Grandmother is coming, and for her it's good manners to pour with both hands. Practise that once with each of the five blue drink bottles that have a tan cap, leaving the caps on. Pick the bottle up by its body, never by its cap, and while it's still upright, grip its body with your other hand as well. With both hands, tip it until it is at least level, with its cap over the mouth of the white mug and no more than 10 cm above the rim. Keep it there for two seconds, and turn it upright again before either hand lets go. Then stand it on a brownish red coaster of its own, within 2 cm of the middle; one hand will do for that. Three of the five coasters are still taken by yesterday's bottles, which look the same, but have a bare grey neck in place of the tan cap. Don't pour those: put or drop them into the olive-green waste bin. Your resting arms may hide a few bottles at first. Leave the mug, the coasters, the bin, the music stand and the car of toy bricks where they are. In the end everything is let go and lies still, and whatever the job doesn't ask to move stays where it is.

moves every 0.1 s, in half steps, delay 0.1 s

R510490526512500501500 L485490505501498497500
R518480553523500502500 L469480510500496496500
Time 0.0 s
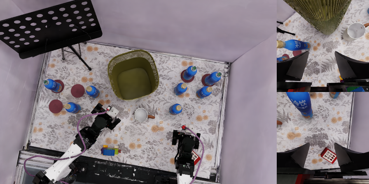C582 R566850237520573565598485487087 L460838269539562568577518439087

R541450598546504503500 L438456529505488491500
R556420635565504503500 L411432546509480487500
R577398663580506502500 L383406565517472479500
R591380678591506502500 L368390577521468475500
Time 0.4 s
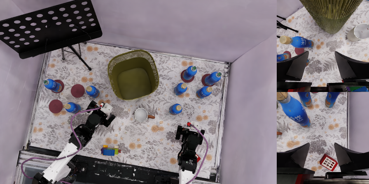C582 R572848246522565573597488481087 L451836273535561571582515445087

R600378683594512498500 L356398580522466472500
R604372681595518491500 L351414578522464472500
R578378669586516487500 L346448567519464474500
R556386655577514484500 L342468564521462475500
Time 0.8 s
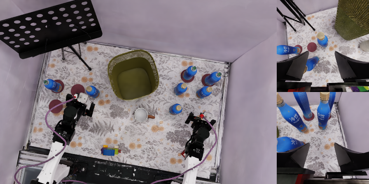C582 R588846272528539588595497470087 L422828286522554581595508469087

R539408614558510487500 L336472560527460477500
R531426582541508490500 L328478557532458479500
R511444543528504494500 L327474554540454486500
R501456522518500496500 L327472554546450494500
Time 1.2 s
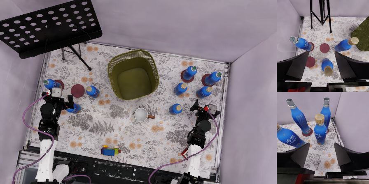C582 R593844283533525591594498466087 L393828293504545589600501495087

R497458512516500497500 L365484541549456501500
R497460512514500498500 L394488529553460504500
R497460512514500498500 L442508513549470506500
R497462512514500498500 L471518504548476504500
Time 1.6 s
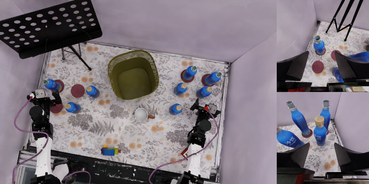C582 R594843284533524591594498466087 L377834295487532594599500514087

R497462512514500498500 L486508502537484505500
R497460512514500498500 L491496504528490503500
R496464511513500499500 L494468511523494502500
R495470509511500499500 L495462513521496502500
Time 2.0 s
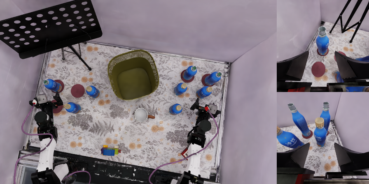C582 R593842284533521592594499466087 L375840294481524595598500519087

R499476507508500498500 L497472508514498502500
R500480504 L498480505512498501500
R503484501 L498484505509498500500
R503488501 L499486503509498500500
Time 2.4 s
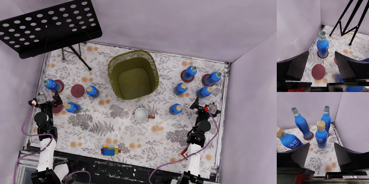C582 R593840285533519592594500466087 L375839295481520596598500520087

R501490502 L499486503506498499500
R501490502 L499492503
R500492500 L499494503
L501496502
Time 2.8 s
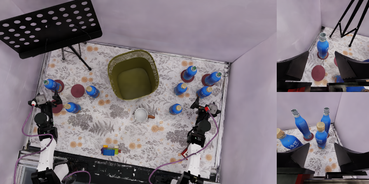C582 R593839285534518592594500466087 L375837295480518596598499520087

hold
hold
R499506498
R499506498
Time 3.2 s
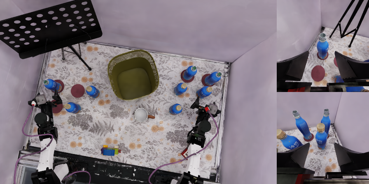C582 R593838285534517593594500466087 L375837295480518596598499521087

R499506498
R500506500
R499506498
R500506500
R500506500
R499506498
R499504498
R500504500
R500506500
R500504500
R499504498
R499504498 L498506510
R500504500 L498514519
L492536545
L490550569
L486552584508500503500
L484546589512500503500
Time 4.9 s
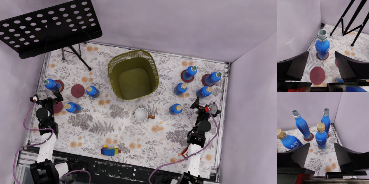C582 R593838285534518592594500466087 L374849303481525595598499520087

L484516571515500504500
L487494557518500505500
L493472532518500505494
L496468520517500503494
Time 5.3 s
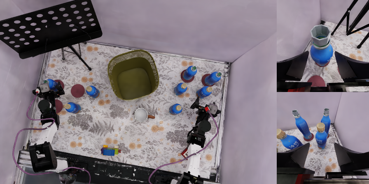C582 R593838285534518592594500466087 L372855311481523595598499520086

L498474510512500503489
L497480508510500502493
L498484505508500503489
L498486505508500503493
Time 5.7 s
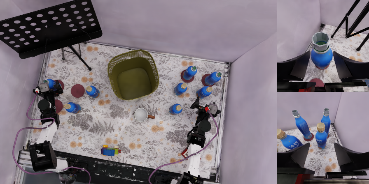C582 R593838285534518592594500466087 L372854312480520596598499520074

L498488505505500502489
L499494503503500501493
L499498503501500502485
L499498503501500502489
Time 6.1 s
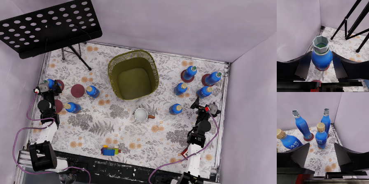C582 R593838285534518592594500466087 L372852312480518596598499520062

L499498503501500502460
L498500501500500500460
L498432501514500502460
L498366501529500506460
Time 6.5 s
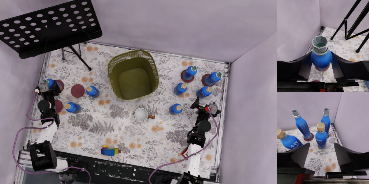C582 R593838285534518592594500466087 L372852313480517597598499520053

L498382501525500506460
L497398499522500505460
L497400503527500505490
L497402508528500507490
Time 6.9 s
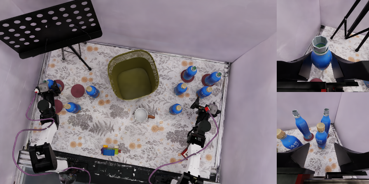C582 R593838285534518592594500466087 L372852311481520596598499520052

L495398509529500506490
L495396509529500506490
L495396509529500506490
L495396509530500508490
L510388511528502507490
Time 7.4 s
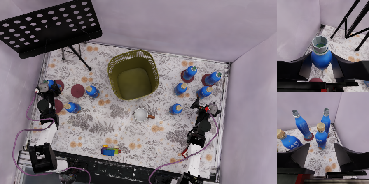C582 R593838285534518592594500466087 L372851311481520596598499520052

L523386511524504504490
L550384508519508502490
L572398500508512498490
L600398491503516497490
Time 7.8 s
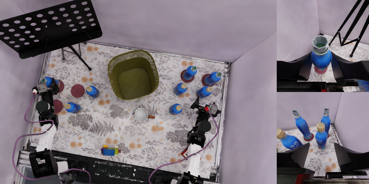C582 R593838285534518592594500466087 L378833313484508598599499517052

L611390488501518493490
L617378486503520492490
L617370486505520491490
L617382490503518492490
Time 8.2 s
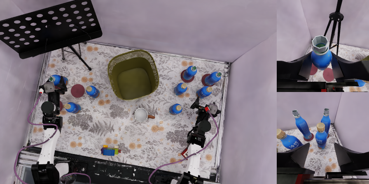C582 R593838285534518592594500466087 L397813312497504600600497504052

L617398496498518492490
L619408500496518491490
L616410499494520492490
L617406501497520493490
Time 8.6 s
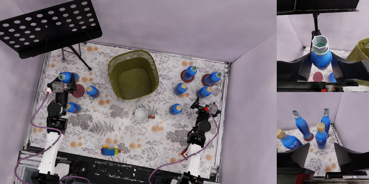C582 R593838285534518592594500466087 L415794311508499600600495492052

L620408506498520492490
L629420513497520493490
L637432516497522493490
L652444518497526493490
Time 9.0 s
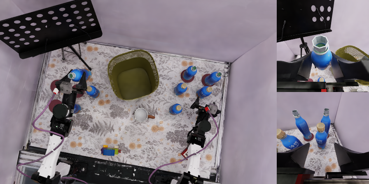C582 R593838285534518592594500466087 L437769309522490597597492477052

L661452518498528492490
L666476520500532491490
L668496519503534492490
L656574527487534501490
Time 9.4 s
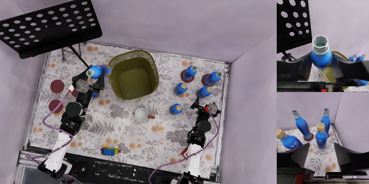C582 R593838285534518592594500466087 L459757309535484592592489463052

L647636536474534510490
L617694543460532518490
L593730548450528525490
L564694539456524525490
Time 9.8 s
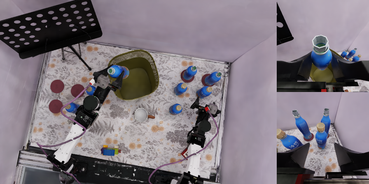C582 R593838285534518592594500466087 L480774313551497586585489449052

L549652526466522522490
L531612523476512524490
L515578524488504527490
L507532525499500522490
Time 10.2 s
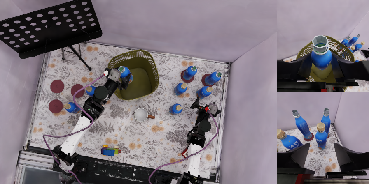C582 R593838285534518592594500466087 L486794316556516581583491444052

L505504524508500518490
L502502519508500512490
L500510515504498509490
L502524514499498507490
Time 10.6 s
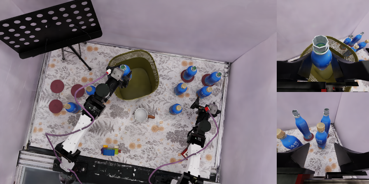C582 R593838285534518592594500466087 L486791317556515581583497444052

L504526514498498505490
L502526514
L504524514
L504522514
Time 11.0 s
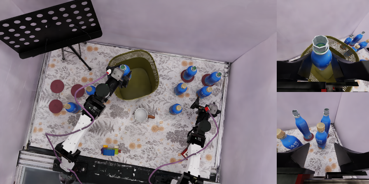C582 R593838285534518592594500466087 L485791317556516582583498444052

L505518511
L503508505
L498494501
L498484496
